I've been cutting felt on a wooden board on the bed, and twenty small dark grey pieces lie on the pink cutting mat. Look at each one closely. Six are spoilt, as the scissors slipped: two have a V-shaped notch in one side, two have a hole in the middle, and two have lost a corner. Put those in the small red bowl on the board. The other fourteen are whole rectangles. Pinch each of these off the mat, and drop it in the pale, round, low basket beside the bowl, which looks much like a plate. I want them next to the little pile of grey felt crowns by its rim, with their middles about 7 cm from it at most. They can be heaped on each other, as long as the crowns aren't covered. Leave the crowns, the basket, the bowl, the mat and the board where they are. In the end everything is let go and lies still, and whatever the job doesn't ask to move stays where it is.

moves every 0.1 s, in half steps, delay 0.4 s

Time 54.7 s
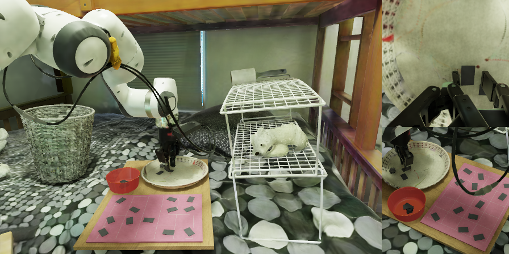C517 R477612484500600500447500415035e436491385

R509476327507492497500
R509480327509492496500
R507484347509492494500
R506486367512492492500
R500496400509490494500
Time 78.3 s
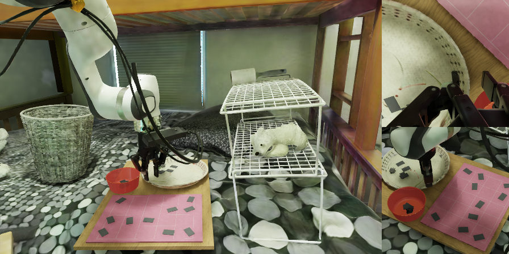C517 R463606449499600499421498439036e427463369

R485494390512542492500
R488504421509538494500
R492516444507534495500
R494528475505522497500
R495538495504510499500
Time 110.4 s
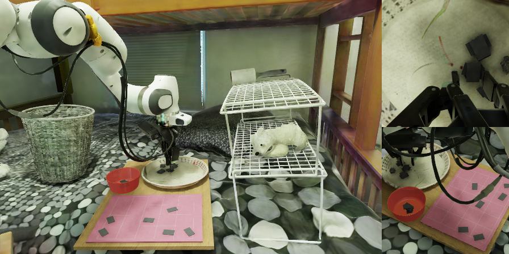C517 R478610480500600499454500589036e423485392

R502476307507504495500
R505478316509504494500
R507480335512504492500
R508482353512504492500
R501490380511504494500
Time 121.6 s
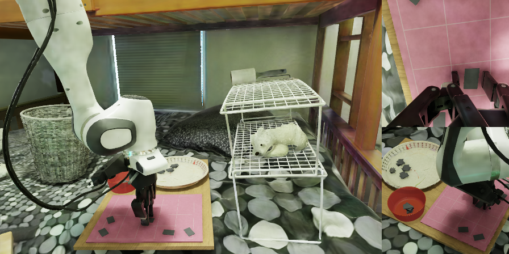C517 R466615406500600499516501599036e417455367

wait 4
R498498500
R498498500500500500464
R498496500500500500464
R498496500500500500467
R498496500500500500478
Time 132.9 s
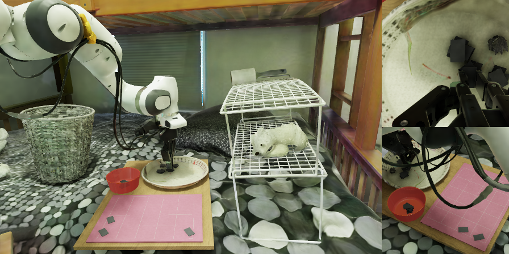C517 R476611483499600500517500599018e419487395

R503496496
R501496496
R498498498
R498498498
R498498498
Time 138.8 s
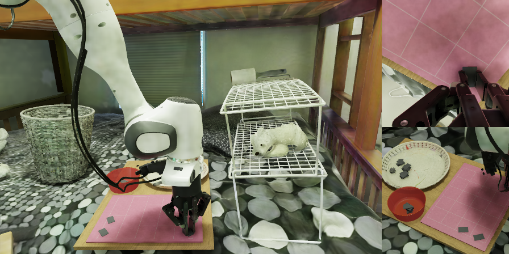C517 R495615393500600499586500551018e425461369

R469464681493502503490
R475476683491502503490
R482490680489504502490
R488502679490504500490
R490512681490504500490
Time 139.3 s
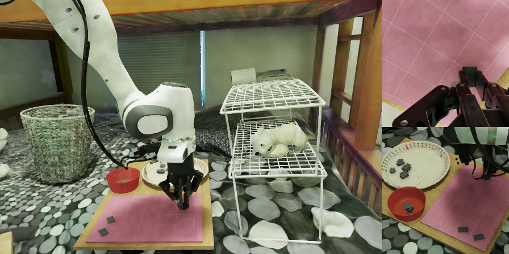C517 R491608416501600503586498551018e419461373

R491518685488502500490
R490524689488502500490
R490528691488502498490
R493534674488502498490
R497538652489502496490
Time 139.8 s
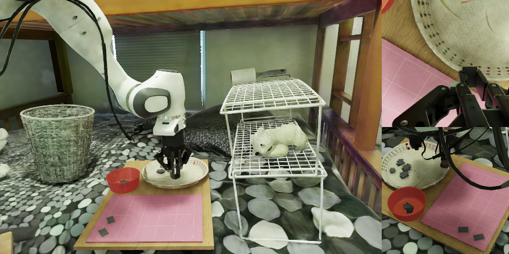C517 R484603451499600504586498551018e415468383

R503540616489502496490
R508538589489502496490
R510534555489502496490
R512530533491502496490
R512520514491504496490
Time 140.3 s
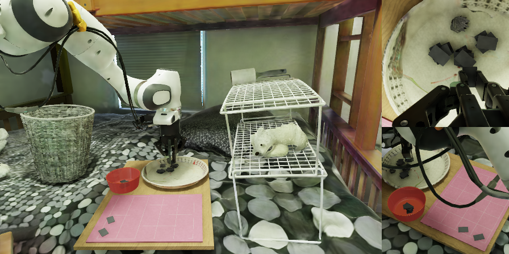C517 R479605483498600504586500551018e415484396

R511512504491504496490
R508506499491504496490
R505504497490502498490
R503504494490502498490
R503506494490502498490
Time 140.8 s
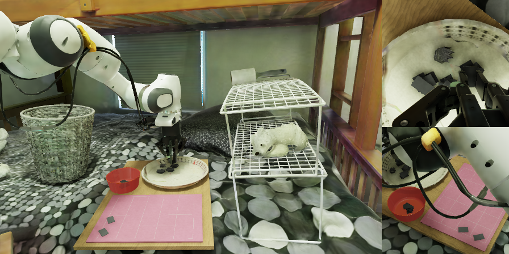C517 R479610493499600503586500551018e416496400

R503506496492502497490
R502506500
R500504500
hold
hold
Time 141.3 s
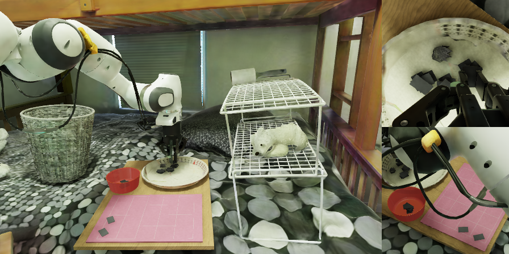C517 R479610493499600501586501551018e417498400

hold
hold
hold
hold
R498494498500500500528
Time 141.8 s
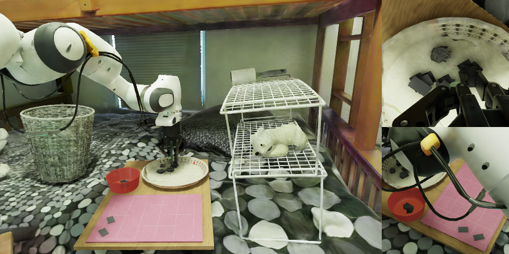C517 R480611493500600499587500550018e417500401

R498488498500500500528
R491476482500490500528
R484464467500478500519
R464454427500458502510
R444448392502442502500
R422448356502432502500
R403450330504426503500
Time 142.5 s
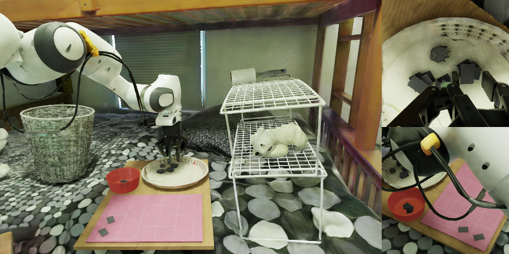C517 R480610493500600499586500551041e417498400

R390452310504424503500
R380458296502422502500
R378466283502422502500
R380468285504422503500
R385470292506422503500
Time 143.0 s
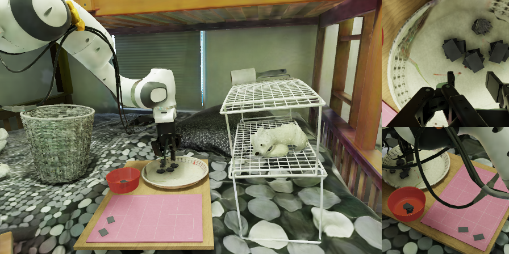C517 R475603478501600498563501578046e413480393

R390470299506422501500
R400476309509424497500
R407482319513424496500
R420502343513424496500
R433518366513422494500
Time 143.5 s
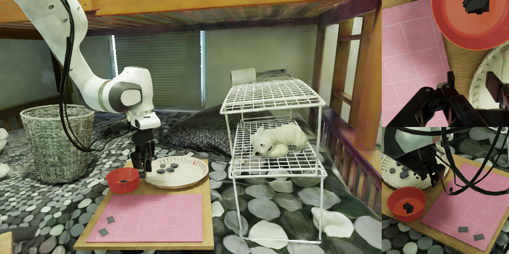C517 R457600445500600496521504598046e407457376

R452534406511430494500
R469546435509436496500
R481548460507456497500
R492552474504474499500
R495548481502488500500
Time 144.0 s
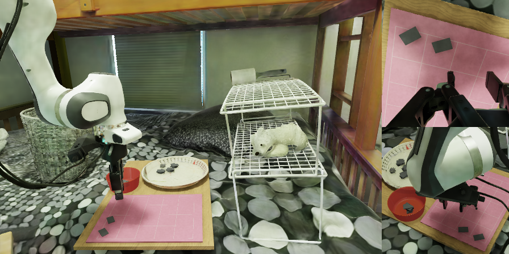C517 R444603417501600499474501597046e403447361

R495542483
R499530486502498500500
R502522490
R505514493502500498500
R505510495
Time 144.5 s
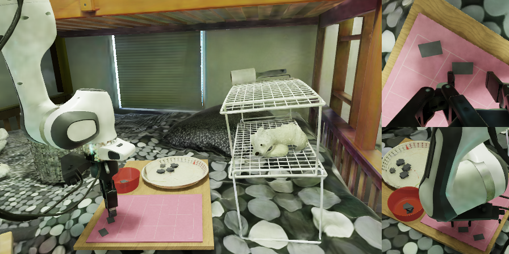C517 R439611410501600500453501588046e406449363

R507506497
R507504497
R506502499
R506500499
R506500499
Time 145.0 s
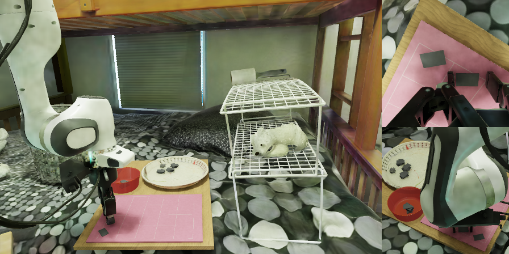C517 R438615408500600498453502588046e408451366

R506500499
R505500497
R501500494
R499500494
R499500496
R498498498
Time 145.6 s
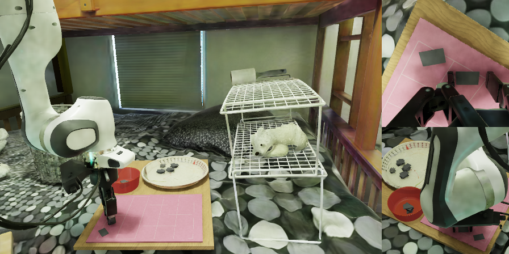C517 R439615409500600499453501588046e408451367

hold
R500496500
R500494500
R500492498500500502460
R500492498500500502460
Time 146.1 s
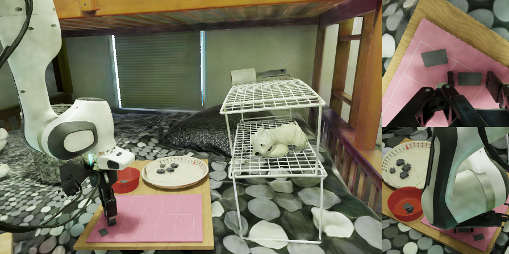C517 R439616408501600500453500588046e409452367

R500492498500500502460
R499494496498500502467
R500478500498500502471
R501462504498500502471
R514436537498500502471
R522416567
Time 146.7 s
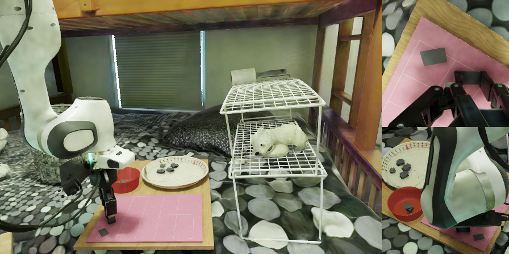C517 R439615409501600501453500588030e408451366

R541414613
R555420646
R568442667
R574466674
R580494679492502499490
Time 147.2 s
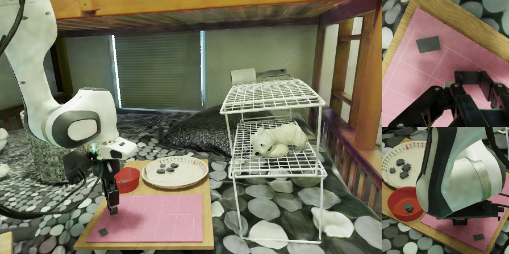C517 R441608414500600501452499588030e406449364

R581518683492502499490
R582542687490502498490
R581558691490502498490
R573572672490502498490
R566580652492504499490
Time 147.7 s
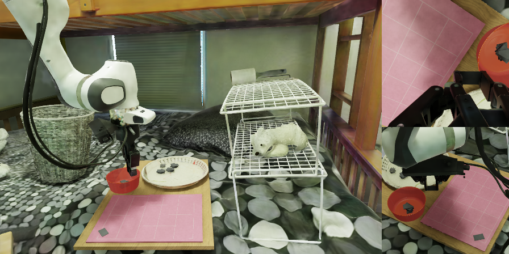C517 R451594443500600504452497588030e406451367

R551584611492504499490
R538580580492504499490
R526566549492504499490
R517550529494504499490
R511534516494504499490
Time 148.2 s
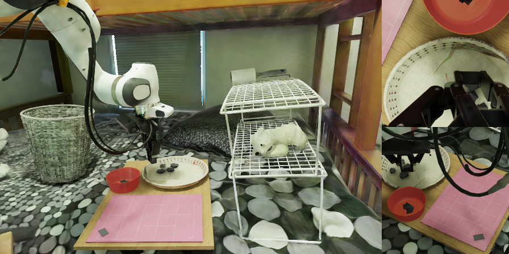C517 R462600472500600503451497587030e413468385

R508522510494504501490
R505516505494504501490
R506514503494504501490
R506516501494504501490
R504518501494504499490
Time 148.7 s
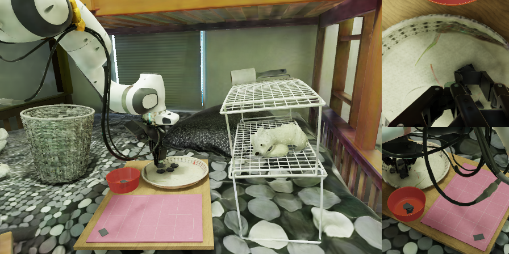C517 R466608480500600502451498587030e416478392

R506518501
R506514501
R504508501
hold
R500496500
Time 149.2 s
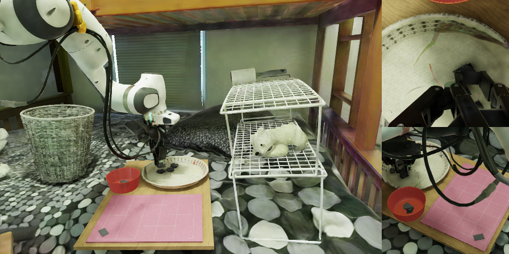C517 R466608480500600501452499588030e416480392

R498494498
R498496498
R497496495
R497496495
R497496495
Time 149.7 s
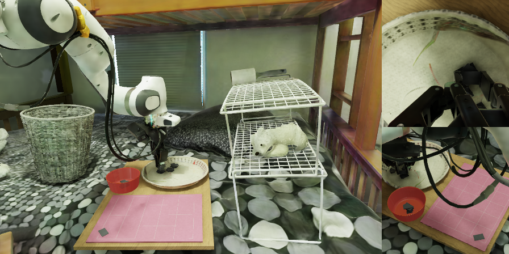C517 R467610481501600499453501588030e417482393

R497496495
R497496495
R497496495
R497492495500500502516
R497486495500500502516
R494468487500510500516
R491452480502520500509
R480438442500536500500
R468430407500550500500
R453438366500560502490
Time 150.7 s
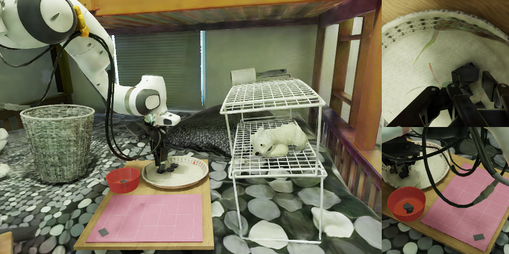C517 R467609481501600499453501588041e417480392

R440446339502564500490
R432460325504568501493
R427470316506568499500
R425480316508570499500
R425486316508570499500
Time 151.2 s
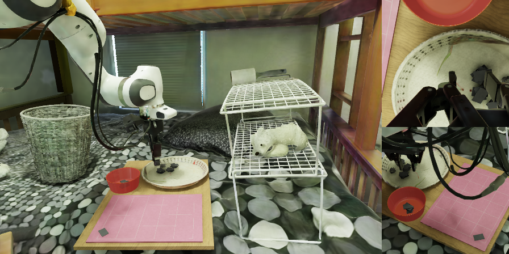C517 R464600469501600497476503597039e413469386

R427494320511570498500
R430498323511570498500
R436504334513570496500
R443508341513570494500
R457512366516568493500
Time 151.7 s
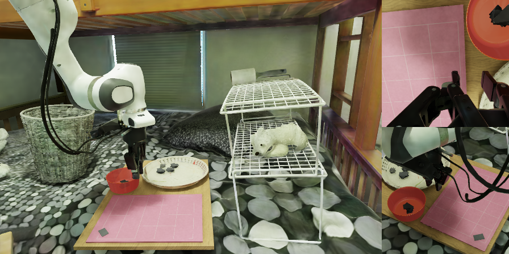C517 R453598437500600495517505598035e405452370

R465518388516568493500
R478526421513562494500
R487534447511556494500
R499540471509540496500
R506546487505526497500
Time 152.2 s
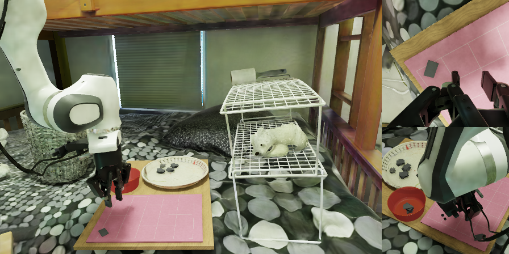C517 R442602407500600498556502583035e401444356

R514546490500512498500
R518544489498506498500
R523534494
R524528500
R526520503501502496500
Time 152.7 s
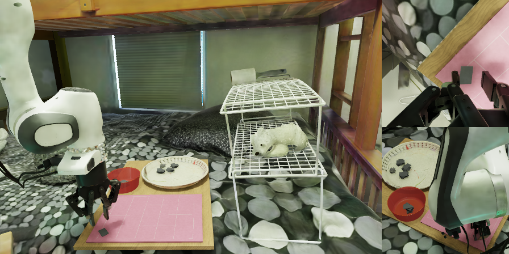C517 R436609397499600501576500565035e401445356

R526516505
R527512507
R527508507
R529506509503502494500
R529504509503502494500
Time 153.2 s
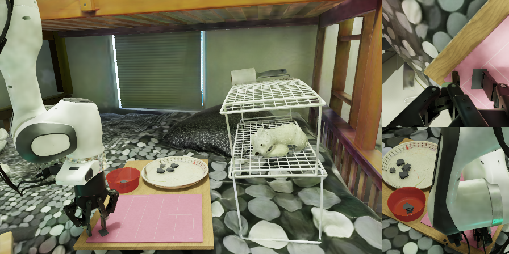C517 R434614394498600498577503564035e404448361

R529504509503502494500
R527504507503502494500
R526504505
R518504501
R512504500
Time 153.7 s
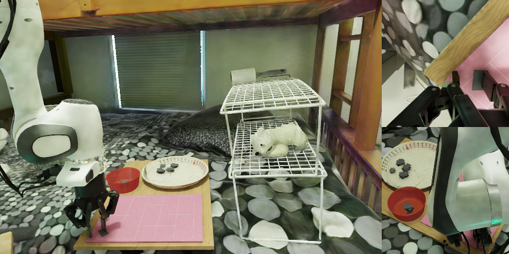C517 R434614394498600498577503564035e405448363

R506502499
hold
hold
R498496500
R498496500
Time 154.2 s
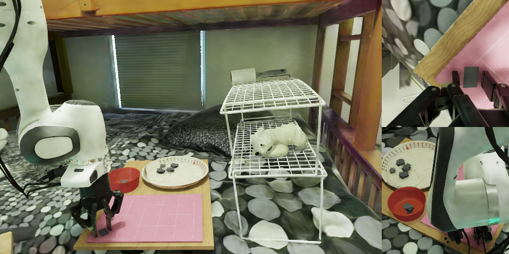C517 R438615395500600499577500563035e406449364

R498496500
R498496500
R496496499
R496496499
R496496499
R496494499
R496492499
R496492499500500500464
R496492499500500502464
R494494499500500502468
R492496499500500502478
R497484508500500502482
R501472516500500502482
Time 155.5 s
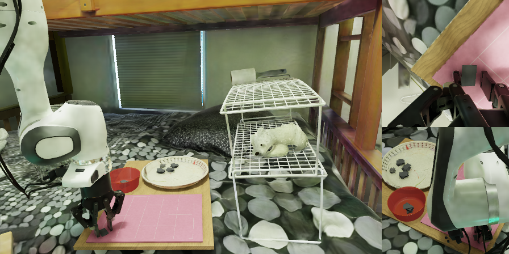C517 R438615395501600499577500563027e405449364

R515460553500500502482
R529454588
R548458630
R563466656
R575478668
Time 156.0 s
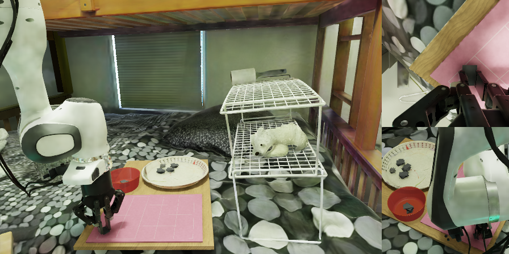C517 R439613396501600499577500564018e404448363

R585494672494504501490
R589512672492502499490
R591526673490502498490
R590536677490502498490
R587542680490502498490
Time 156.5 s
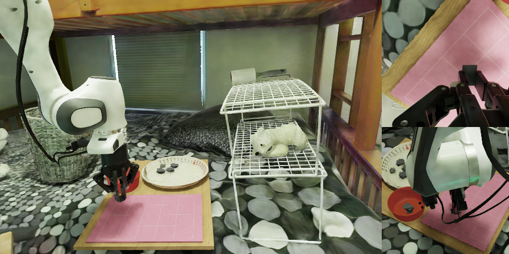C517 R447603420500600503577498564018e401448364

R585548682490502500490
R585554684490502500490
R580560667492502501490
R573564647492502501490
R559568614494502501490
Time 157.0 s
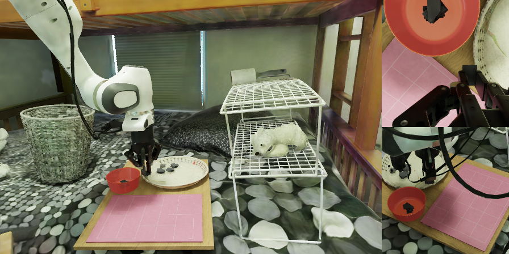C517 R461599451500600503577498564018e405459378

R545568589494504501490
R530564558494504501490
R520560538494504501490
R510550522493504503490
R504544513495504503490
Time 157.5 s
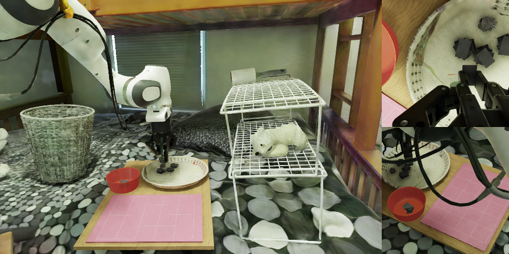C517 R473602477501600502576498565018e410476392

R503538507495504503490
R499536504495504503490
R498536502495504503490
R498536502495504503490
R500534500
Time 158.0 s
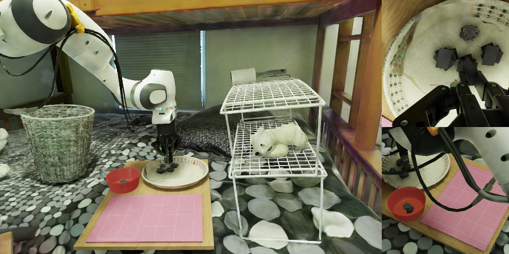C517 R476605483501600501576498564018e413484396

R502524500
R502512500
hold
R500494502
R498492500
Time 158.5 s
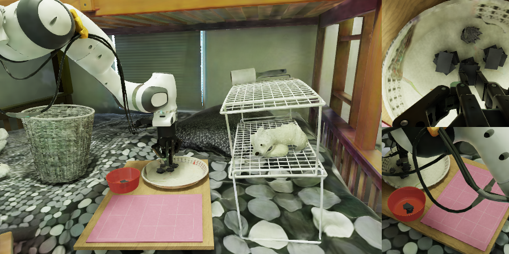C517 R476609483500600500578501563018e414487397

R498494498
R497496495
R497498495
R497498495
R497498495
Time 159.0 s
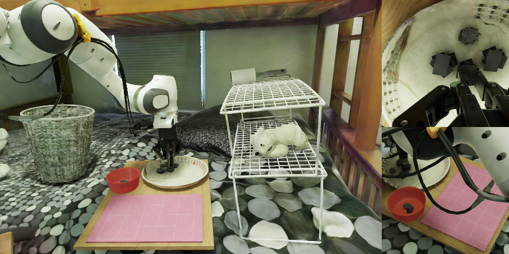C517 R476610484500600499578501563018e415489398

R497498495
R497498495
R497492495500500500518
R497488495500500500518
R497466493500500500518
R495444493500500500510
R489408482500500500540
R483378471500500500540
R469354446498500500540
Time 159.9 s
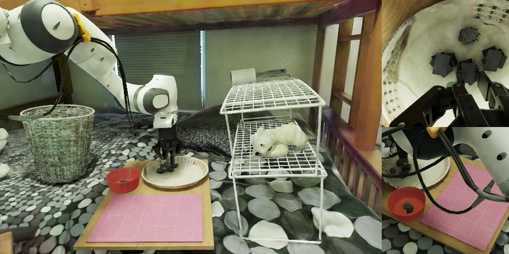C517 R476609484500600499578501563030e415488397

R455342423498500500539
R447356413498502500530
R443376409500502500521
R453408424500502502512
R464434441
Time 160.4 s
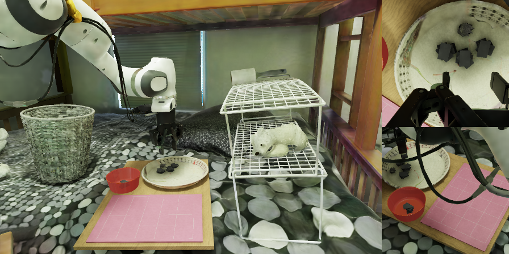C517 R475592482500600499577500564062e412477392

R478464462
R490486478
R494498489
R499502494
hold
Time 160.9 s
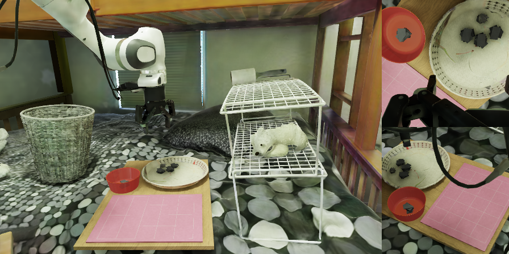C517 R468571471499600499577501564088e406460380

R502496502
R503496505
R503496505
R503498505
R503500505
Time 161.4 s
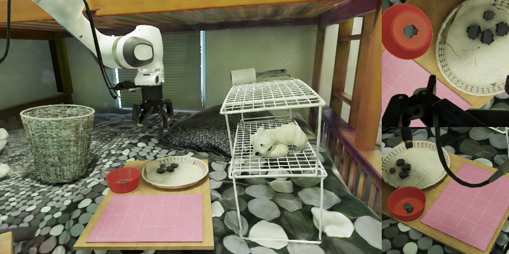C517 R467571468499600498578502563088e405458378

R501502504
hold
hold
hold
hold
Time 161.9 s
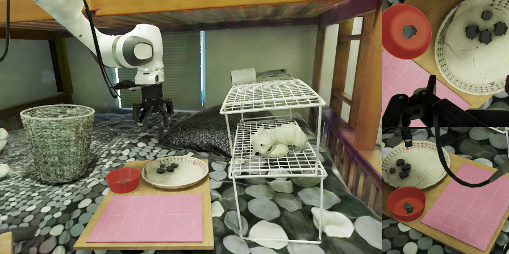C517 R467570468499600499578501563088e405457377

hold
hold
hold
hold
hold
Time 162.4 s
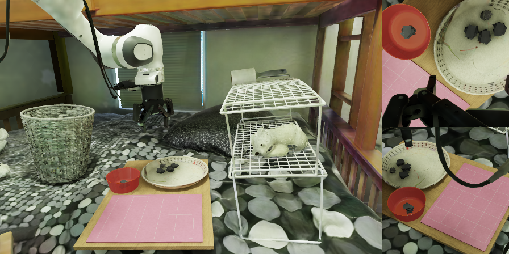C517 R467570468500600499578501563088e405457377

hold
hold
hold
hold
hold
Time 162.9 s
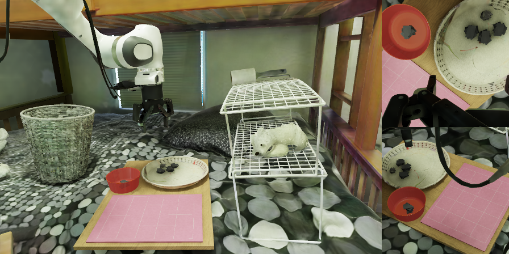C517 R467570468500600499578501563088e405457377

hold
hold
hold
hold
hold
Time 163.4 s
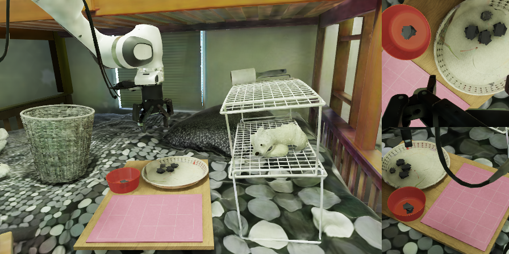C517 R467570468500600499578501563088e405457377

done
